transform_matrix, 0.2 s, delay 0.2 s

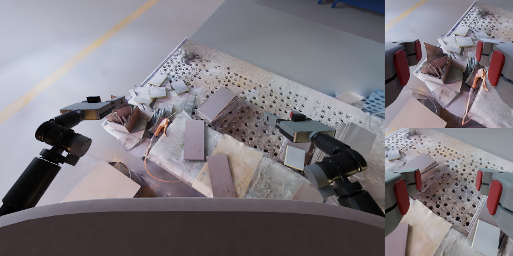R 538 -401 330, 75 2 -66, 1 -100 -1, 106. L 625 404 340, 76 0 -65, -2 -100 -1, 104. Base. Camera 79 -3 1059, 47 1 -88, 0 -100 -1
right matrix: 0.662 0.011 0.749 0.538 -0.001 -1.000 0.016 -0.401 0.749 -0.011 -0.662 0.330; gripper: 0.106
left matrix: 0.651 -0.018 0.759 0.625 -0.023 -1.000 -0.004 0.404 0.759 -0.015 -0.651 0.340; gripper: 0.104
base: 0.000 0.000 0.000

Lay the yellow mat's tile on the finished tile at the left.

right matrix: 0.661 0.012 0.750 0.538 0.001 -1.000 0.015 -0.401 0.750 -0.009 -0.661 0.330; gripper: 0.105
left matrix: 0.649 -0.018 0.760 0.625 -0.023 -1.000 -0.004 0.404 0.760 -0.015 -0.650 0.340; gripper: 0.106
base: 0.002 -0.008 0.037
